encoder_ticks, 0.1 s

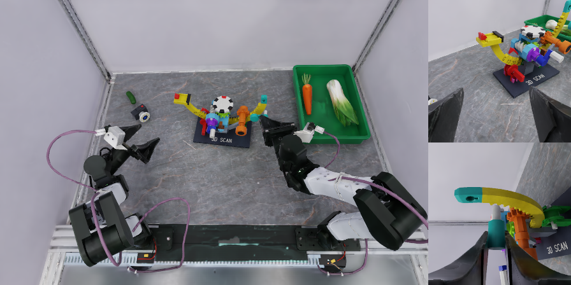R joints 37 78 27 45 31 84, 349 -107 190, 99 11 -11, -9 -18 -98, 18. L joints 27 69 13 75 64 -17, 296 277 205, 77 -62 14, -63 -78 1, 80. Camera -149 24 948, 48 4 -88, 1 -100 -4
2469,2937,2353,2561,2399,2998,18,2357,2838,2198,2903,2776,1854,80

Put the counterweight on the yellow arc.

2464,2938,2381,2589,2381,3002,3,2357,2838,2198,2903,2776,1854,81
